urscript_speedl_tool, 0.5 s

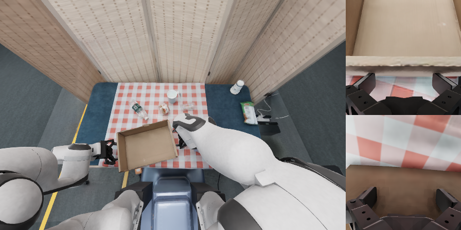R 9 806 179, -55 84 -4, 23 11 -97, 85. L -365 817 96, 57 81 15, 27 -1 -96, 85. Camera 873, -1 91 40, 100 1 0

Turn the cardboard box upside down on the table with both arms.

speedl(in_tool([-0.001, 0.001, 0.002, 0.00, 0.00, 0.00]), a=5) # right
rq_move(0) # right
speedl(in_tool([0.001, 0.000, 0.001, -0.01, 0.01, 0.01]), a=5) # left
rq_move(0) # left
